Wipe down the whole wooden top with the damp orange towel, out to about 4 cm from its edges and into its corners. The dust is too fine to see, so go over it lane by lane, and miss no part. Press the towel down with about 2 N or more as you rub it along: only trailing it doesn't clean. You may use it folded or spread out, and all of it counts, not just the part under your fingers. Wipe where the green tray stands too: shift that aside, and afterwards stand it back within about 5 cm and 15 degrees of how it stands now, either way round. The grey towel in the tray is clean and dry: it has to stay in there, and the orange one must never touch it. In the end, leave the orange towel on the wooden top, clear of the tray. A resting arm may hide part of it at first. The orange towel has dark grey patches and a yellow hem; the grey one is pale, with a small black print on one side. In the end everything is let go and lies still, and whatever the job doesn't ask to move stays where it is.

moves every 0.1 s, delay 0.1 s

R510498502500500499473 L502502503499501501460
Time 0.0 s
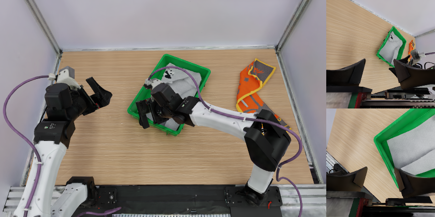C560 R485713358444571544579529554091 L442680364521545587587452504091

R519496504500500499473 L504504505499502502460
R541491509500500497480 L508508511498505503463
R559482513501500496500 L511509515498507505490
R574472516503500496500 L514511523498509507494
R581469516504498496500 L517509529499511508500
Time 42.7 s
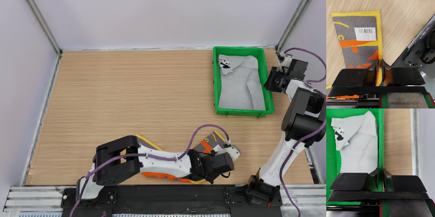C560 R617731408495568573598516492012 L548738312549580534557499418009

L489511494498502506492
L489511495498501506492
L489510495498501506492
L490510495499501506492
L491509496499501505492
L491509496499501505492
L491509496499501505492
L491509496499501505492
L491509496499501505492
L491509496499501505492
L491509496499501505492
L491509496499501505492
L491509496499501505492
L465524496497497512492
L439539496496494519492
L426537497496491519492
L415535499496489521492
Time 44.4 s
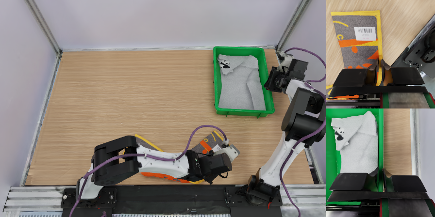C560 R617731408495568573598516492012 L547738311551579534558498419009

L407533500496488521492
L401531500496487521492
L400530498497490521492
L402529496497493521492
L412528501498494520492
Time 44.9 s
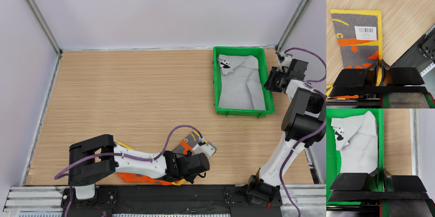C560 R617731408495568573598516492012 L527738312547580538568495427009

L420528507498494520492
L428526520498489519492
L431524529498486518492
L430524533498483518492
L428523533498481517492
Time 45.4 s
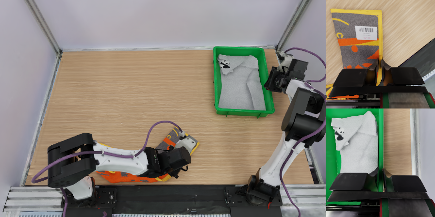C560 R617731408495568573598516492012 L512738319543580542576494435009

L427523529497481517492
L425523527497481517492
L423522525496481517492
L421522521495482517492
L419522517495483517492
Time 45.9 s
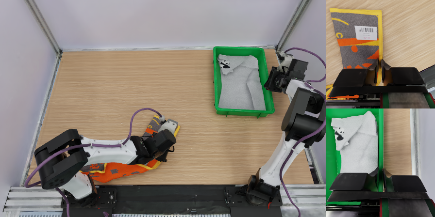C560 R617731408495568573598516492012 L499738334533580551589493454009

L418522512494484517492
L417522507493486517492
L416522503491488517492
L415522497490490516492
L416522492489492515492
